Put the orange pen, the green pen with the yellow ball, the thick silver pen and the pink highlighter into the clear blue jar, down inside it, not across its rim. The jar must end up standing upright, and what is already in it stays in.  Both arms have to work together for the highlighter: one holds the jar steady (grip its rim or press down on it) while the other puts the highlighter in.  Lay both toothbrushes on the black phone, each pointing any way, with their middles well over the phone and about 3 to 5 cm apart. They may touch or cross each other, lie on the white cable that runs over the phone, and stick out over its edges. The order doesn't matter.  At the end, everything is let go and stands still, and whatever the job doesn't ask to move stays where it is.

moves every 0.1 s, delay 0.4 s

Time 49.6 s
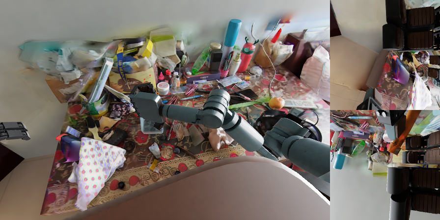C549 R490615368539517591589517458015e586620313 L382606304483596520548490587114e380612245 E478549

hold
hold
hold
hold
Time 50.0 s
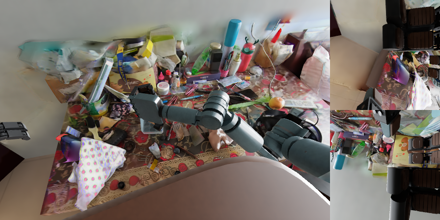C549 R490615368539517591589517458035e586620313 L382606304483596520548490587114e380612245 E478549

R500494500
R500488500
R499486500
R499492500
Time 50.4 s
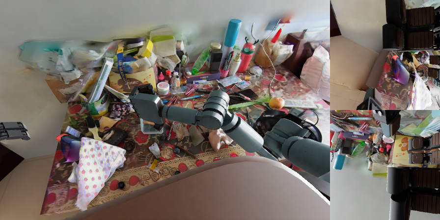C549 R490615368539517591589517458036e586620313 L382606304483596520548490587114e380612245 E478549

R500492500500500500537
R500488500500500500537
R499485500500500501514
R500486500
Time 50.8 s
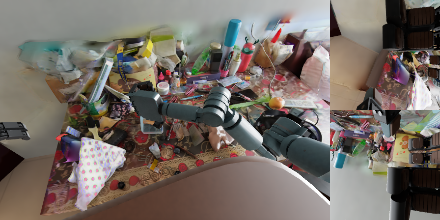C549 R490612368539517590589517458036e585619314 L382606304483596520548490587114e380612245 E478549

R500486500
R500490500
R500495500
hold
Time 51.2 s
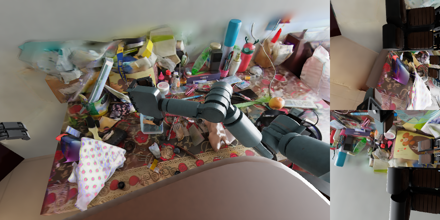C549 R490607368540517590589517458071e583617316 L382606304483596520548490587114e380612245 E478549

hold
hold
R499501499e501501500
R497503496499499502500e502503497
